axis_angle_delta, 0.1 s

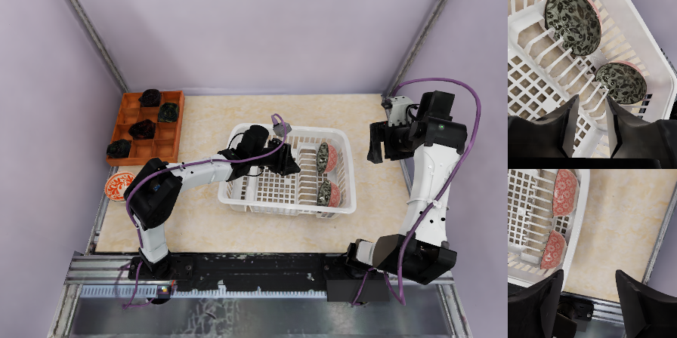R 265 -354 277, 55 15 -82, 19 -98 -5, 66. L 298 -127 147, 27 -87 -41, -68 -48 56, 33. Camera -154 -17 947, 48 3 -87, 0 -100 -3

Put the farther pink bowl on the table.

right position: 0.0 0.0 0.0; rotation: 0.35 0.94 -0.01 0.1; gripper: 6.7
left position: 1.8 -4.3 0.7; rotation: -0.92 -0.31 0.22 10.6; gripper: 3.3
